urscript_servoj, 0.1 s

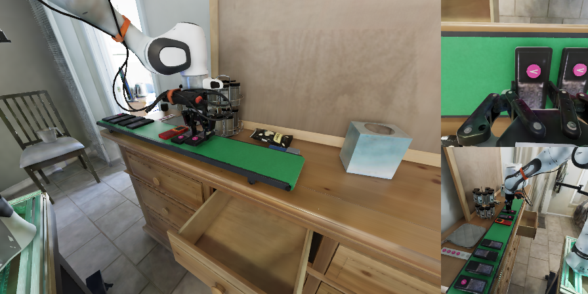R joints -7 16 -4 -114 1 131 -26, 592 -119 68, 0 0 -100, -25 97 0, 53. Camera 250 -611 335, 59 66 -47, 73 -68 -4
servoj([-0.1271, 0.2850, -0.0774, -1.9856, 0.0247, 2.2805, -0.4527])
rq_move(100)

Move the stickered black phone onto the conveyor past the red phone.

servoj([-0.1266, 0.2797, -0.0773, -1.9933, 0.0246, 2.2830, -0.4522])
rq_move(218)
